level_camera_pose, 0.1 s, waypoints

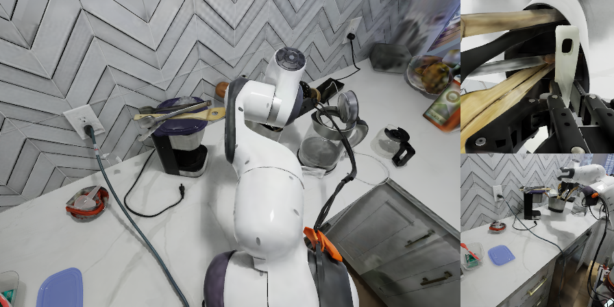R 130 561 647, -1 88 47, -86 23 -45, 18. Camera 761, 0 78 63, 100 0 0
R533640412499588547414523455018

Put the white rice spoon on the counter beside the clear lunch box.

R532640397499588548414524455000
